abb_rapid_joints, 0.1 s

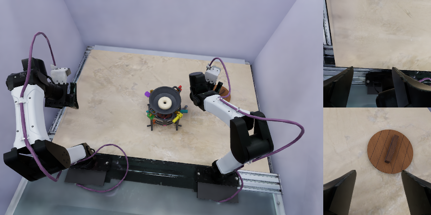R joints 25 93 56 -4 49 26, 410 -245 138, 76 -48 -43, -49 -87 12, 75. L joints 26 68 73 -75 10 20, 197 388 208, 36 -1 -93, 9 -99 4, 66. Camera -118 -37 864, 47 3 -88, 10 -99 2
T_ROB_R: MoveAbsJ [24.9,93.2,56.3,-3.7,49.2,26.3], vmax, fine, tool0;
T_ROB_R: g_MoveTo 75.4;
T_ROB_L: MoveAbsJ [26.2,68.5,72.9,-75.1,9.8,20.0], vmax, fine, tool0;
T_ROB_L: g_MoveTo 66.5;

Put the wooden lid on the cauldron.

T_ROB_R: MoveAbsJ [20.8,105.2,51.3,21.0,61.3,31.7], vmax, fine, tool0;
T_ROB_R: g_MoveTo 76.2;
